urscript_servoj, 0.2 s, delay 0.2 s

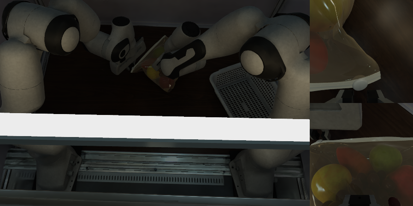R joints 31 21 9 -133 11 174 21, 450 -30 123, 21 28 -94, 78 -62 0, 0. L joints -16 28 -13 -130 1 156 146, 454 133 46, -7 -8 -99, -77 64 0, 14. Camera -298 19 1150, 45 -1 -89, 3 -100 2
servoj([0.5428, 0.3742, 0.1593, -2.3238, 0.1962, 3.0391, 0.3746]) # right
rq_move(255) # right
servoj([-0.2735, 0.4888, -0.2300, -2.2650, 0.0206, 2.7205, 2.5491]) # left
rq_move(209) # left

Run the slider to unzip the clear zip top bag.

servoj([0.5401, 0.3785, 0.1550, -2.3287, 0.1954, 3.0382, 0.3734]) # right
servoj([-0.3341, 0.6476, -0.2049, -1.9450, 0.0358, 2.5610, 2.4766]) # left
rq_move(224) # left
